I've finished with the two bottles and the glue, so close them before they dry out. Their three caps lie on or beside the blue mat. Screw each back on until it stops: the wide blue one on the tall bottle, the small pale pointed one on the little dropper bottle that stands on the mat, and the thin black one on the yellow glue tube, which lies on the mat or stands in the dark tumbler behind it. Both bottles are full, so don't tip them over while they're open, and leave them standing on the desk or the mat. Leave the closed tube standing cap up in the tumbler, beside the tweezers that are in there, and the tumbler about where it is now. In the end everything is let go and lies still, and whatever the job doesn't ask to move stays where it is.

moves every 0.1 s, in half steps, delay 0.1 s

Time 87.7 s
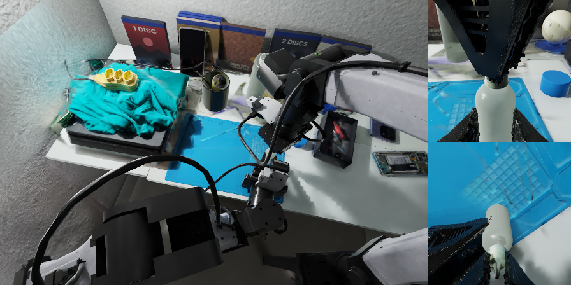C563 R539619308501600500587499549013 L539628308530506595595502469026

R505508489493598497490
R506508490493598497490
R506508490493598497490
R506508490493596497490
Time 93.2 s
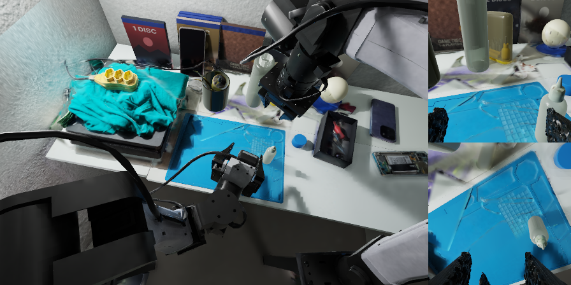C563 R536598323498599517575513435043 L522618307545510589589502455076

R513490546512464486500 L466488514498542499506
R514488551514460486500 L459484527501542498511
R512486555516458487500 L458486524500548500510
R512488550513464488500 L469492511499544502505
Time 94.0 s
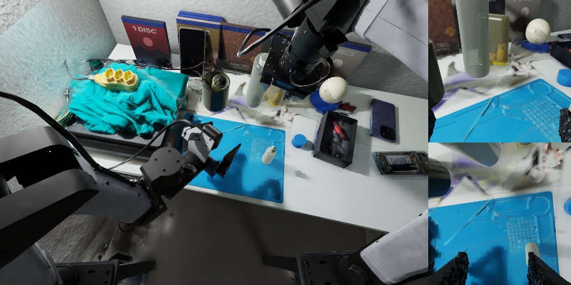C563 R536591332495596526593514467047 L509615316568511572573499432093

R505484567520446489500 L502530486500506504500
R501484567520444489500 L498532488498506506500
R498486568519442490500 L498534488498504506500
R496486569520442493500 L498534488498504506500
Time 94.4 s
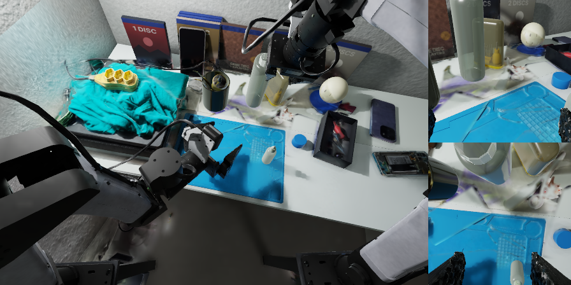C563 R537588338494595531599510490051 L510614315570510571571499430093

R493488571522442494505 L499530491498504506500
R490488572522442494505 L500514494
R490492563520454498500
R490494563520458499500
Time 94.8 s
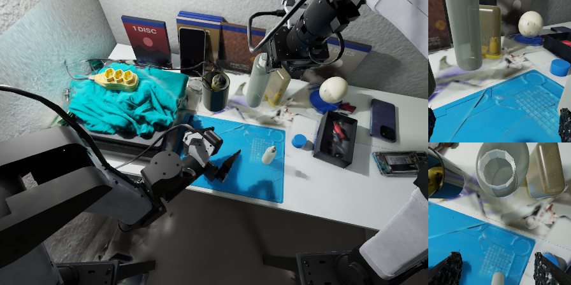C563 R537585344488594533598506518055 L510618314571513570570500429093

R490494561520460499500
R488492566522462500500
R489494558519470501500
R491496555519474501500
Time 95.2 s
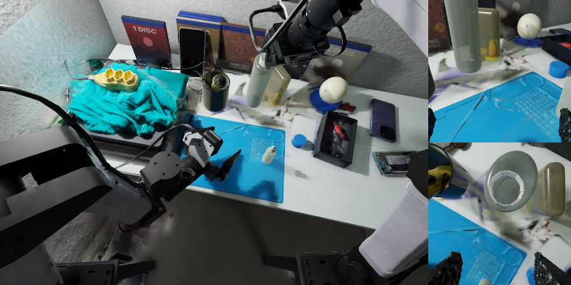C563 R537585347484593533594504533055 L510618314571512569570500429093

R490496556519474501500
R491496559521474502500
R491496563521472502500
R491498559520476504500
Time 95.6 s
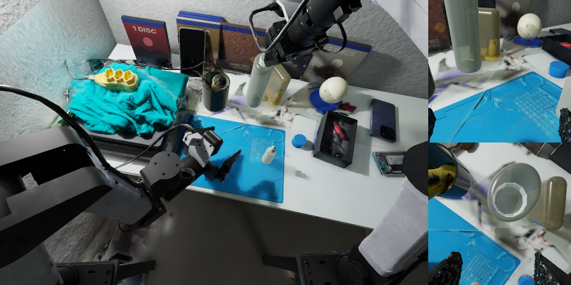C563 R537585349482593533591503542055 L510618314571512569570500429093

R491496555518482503500
R492496546516488504500
R490496546516490504500
R493496543516492504500
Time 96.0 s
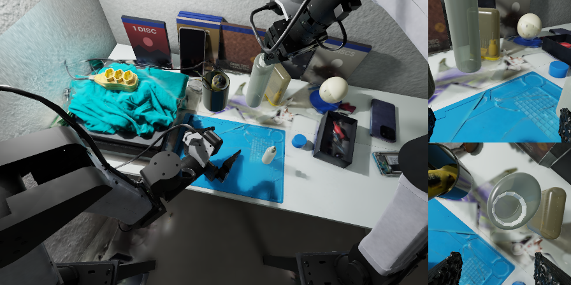C563 R536585351480592534588502548055 L510618314571512569570500429093

R494498541514494503500
R495498539514496503500
R494496532511498505500
R494492521509498504500
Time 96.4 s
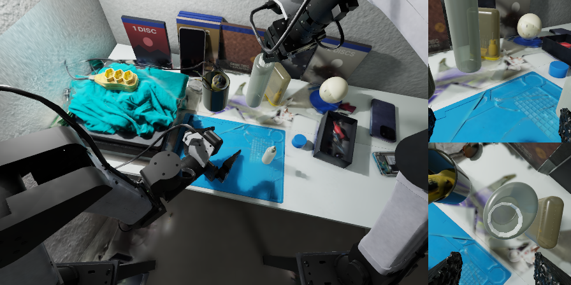C563 R536586354479591536587501550055 L510618314571512569570500429093

R495492513507500503500
R498494506
hold
hold
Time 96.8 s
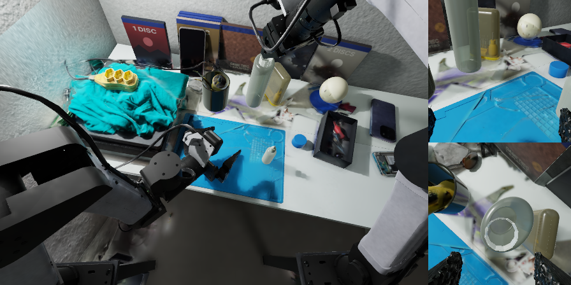C563 R535585357477589539586500551055 L510618314571512569570500429093

R502502494
R502502494
R502502494
R502502494
R502502494
R502502494
R502498496
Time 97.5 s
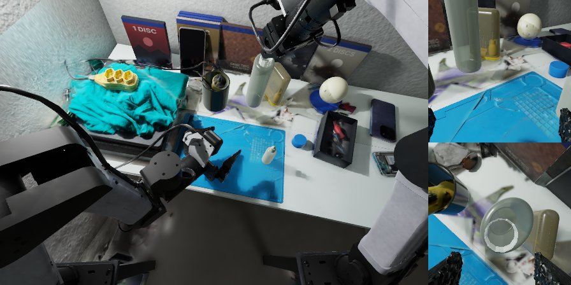C563 R535585357477589539586500551055 L510618314571512569570500429093

R501496498
R501494498
R501494498
R501494498
R501494498
R501494498
R498510504
R494522509
R494524509
R493524512
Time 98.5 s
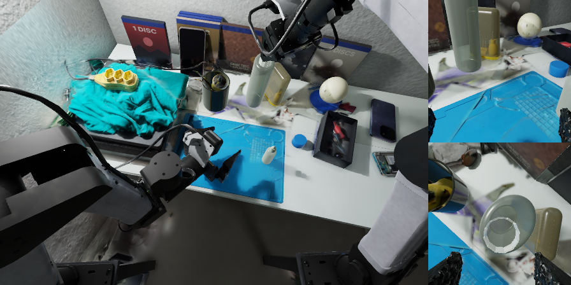C563 R536588356477590537586501550055 L510618314571512569570500428093

R491520516
R491520516
R492516514
R491518511
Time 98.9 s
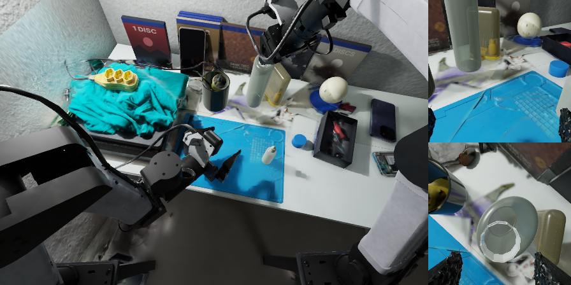C563 R535590358477589538586500550055 L510618314571513569570500428093

R491520511
R490524513
R490524513
R491524511
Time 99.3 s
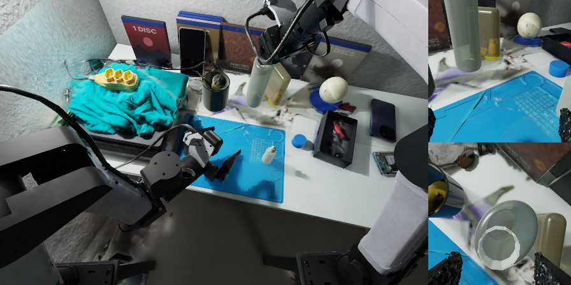C563 R535591359477589540586500550055 L510618314571513569570500428093

R493524508
R493520508498500499460
R493518506498500499460
R493518506498500499464
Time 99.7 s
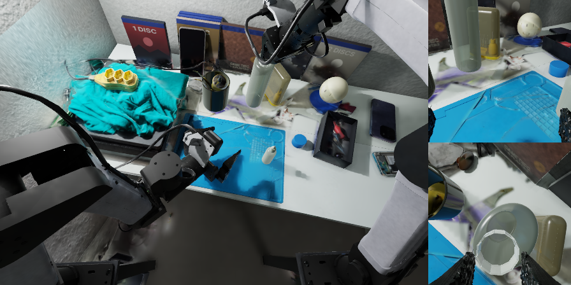C563 R535592359477589540587500550034 L510618314571513569570500428093

R495518507498500499470
R495518507498500499470
R497518507498500499471
R497518507
R497518507
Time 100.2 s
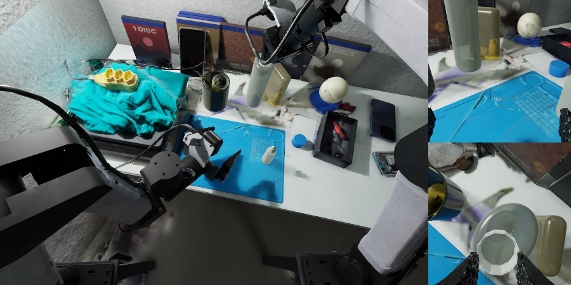C563 R535592359477589540587500550031 L510618314571513569570500428093

R498516506
R499516502
R500516500
R501516498
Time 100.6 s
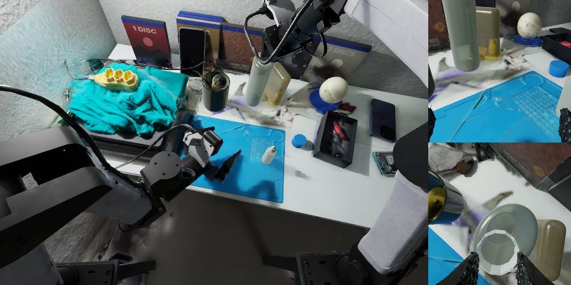C563 R534592360476588541587500550030 L510618314571513569570500428093

R501516498
R502516496
R501506498494500498490
R501496498494500498490
R501494498494500498525
R504496491493500497525
R507496483493500495522
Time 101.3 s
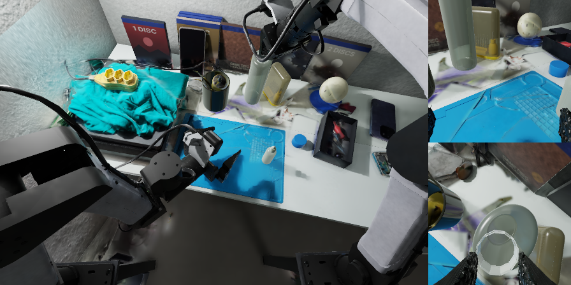C563 R534593363476588541587500550043 L510618314571513569570500428093

R508486481
R508474481
R508472481
R505478487
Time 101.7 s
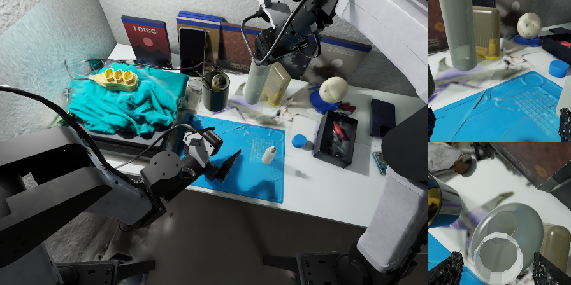C563 R534595362477589538587501550054 L510618314571513569570500428093

R501484492
R500488496
R499494497
R497500501
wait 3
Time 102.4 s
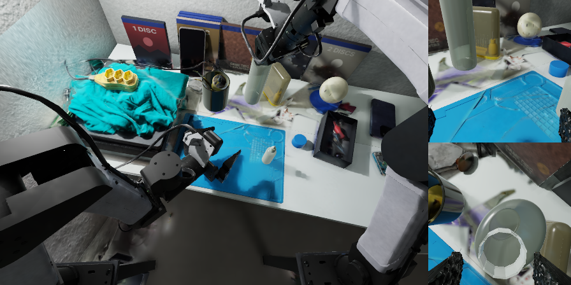C563 R533594361477590538587501550054 L510618314571513569570500428093

hold
hold
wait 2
R498494504504500502460
R498492504504500502460
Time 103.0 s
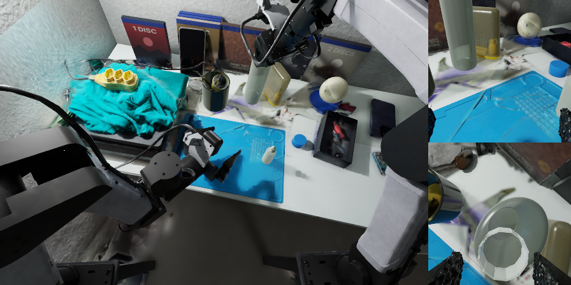C563 R534596361478590538587501550035 L510618314571513569570500428093

R499492502502500501465
R500492500501500503470
R500492500501500503470
R500492500501500503470
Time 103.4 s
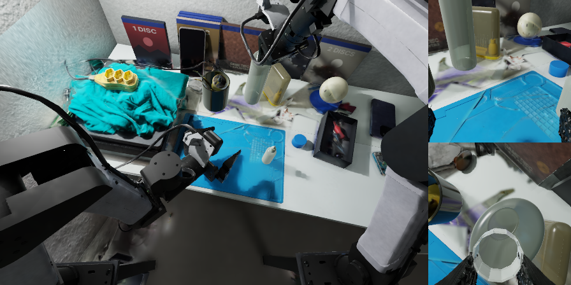C563 R534596361478590538587501550031 L510618314571513569570500428093

R500492500
R502492501
R502492501
R500492500
R500494500
R500494500
R500494500
R498494499
R498494499
R498494499
R498494499
R498494499
R498494499
R498494499
R498494499
R498496499
R499498502
R499498502
hold
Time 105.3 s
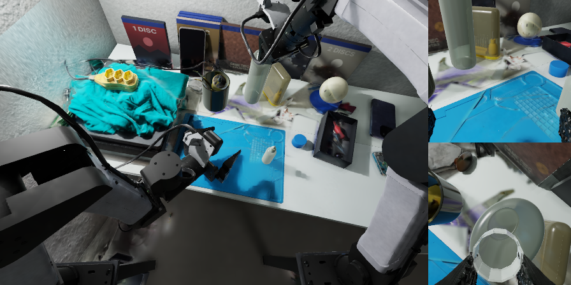C563 R533595361477590538587501550031 L510618314571513569570500428093

hold
R499490497
R498482495
R499474491
R501466487
R499466471500506500490
R497470455498514499490
R495476438499522497490
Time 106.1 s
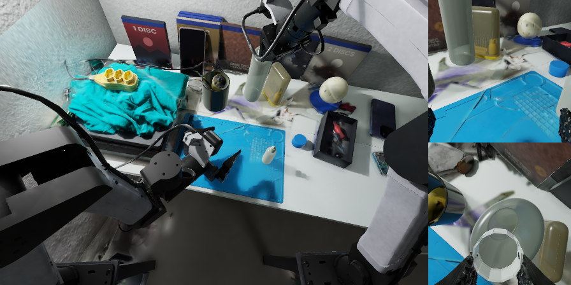C563 R533591360477589540587501549031 L510618314571513569570500428093

R496492429498528495490
R499506433496532494490
R505510446500536494490
R505508457503538493490
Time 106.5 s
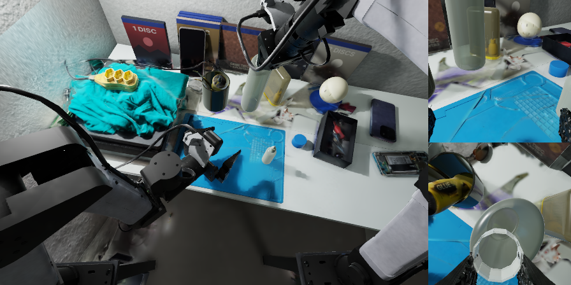C563 R530587347479590539591504541031 L510618314571513569570500428093

R504504458505540493490
R498502462507540494490
R498504462507538494490
R496508468505538493490
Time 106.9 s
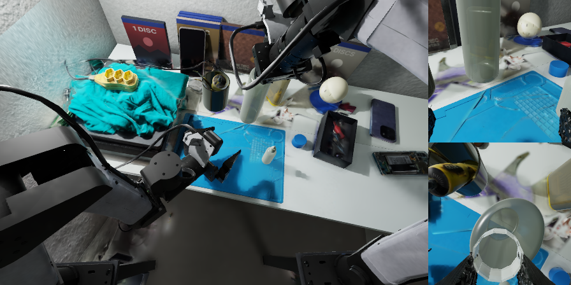C563 R528587337485590541596504527031 L510618314571513569570500428093

R494510472506538491490
R494514472504538491490
R496516466502538490490
R501516466503536488490
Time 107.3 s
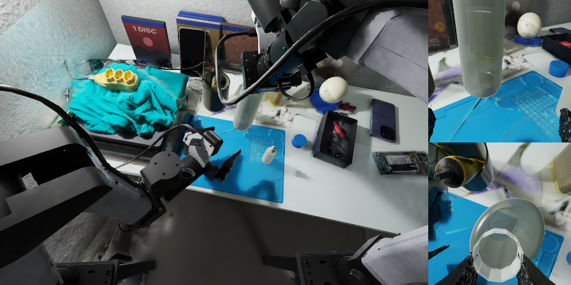C563 R521587330490589544599505513031 L510618314571513569570500428093

R508516469501534487490
R516516472500530485490
R525516482500524483490
R528516485500520483490
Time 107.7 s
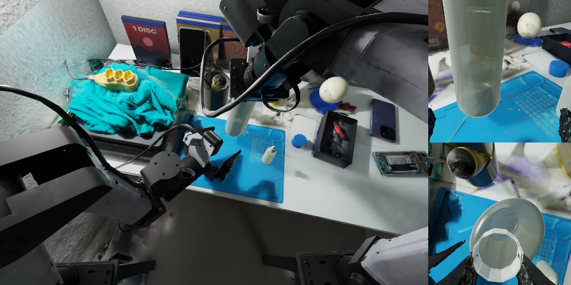C563 R518587325493589545600507502031 L510618314571513569570500428093

R528516485500518483490
R525516482500518483490
R523516481499516480490
R521516480499516480490
